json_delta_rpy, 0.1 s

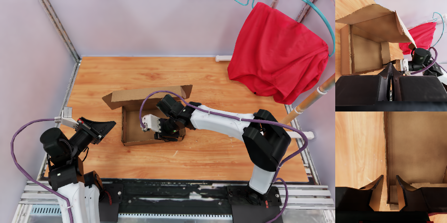R 223 41 62, -1 52 -86, 99 11 6, 29. L 209 233 213, 88 -45 -17, -8 -48 87, 0. Camera -117 12 855, 51 2 -86, 2 -100 -2

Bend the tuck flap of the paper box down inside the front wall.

{"right": {"position": {"x": 0.3, "y": 0.0, "z": -1.8}, "grip": 0.33}}
